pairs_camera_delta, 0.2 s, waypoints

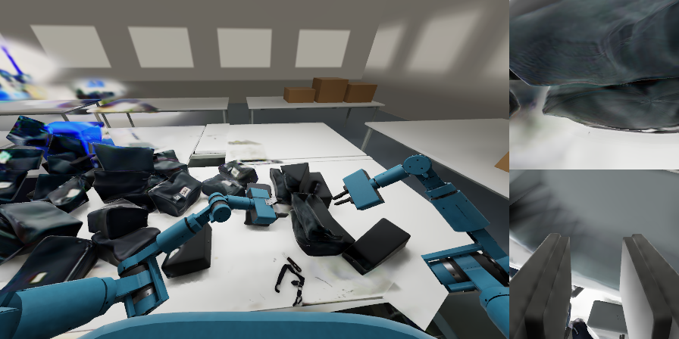R 362 138 723, -57 52 63, 11 81 -57, 18. L 119 168 719, 86 19 48, 21 71 -68, 68. Base. Camera 744, 0 -83 -56

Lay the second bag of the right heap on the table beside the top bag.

R: position x=+38 y=-5 z=+2 rotation rx=+0.7 ry=+2.0 rz=-0.2 grip=+1 | L: position x=+37 y=-3 z=-4 grip=-1 | base forward=+0 left=+0 turn_left=-0.1
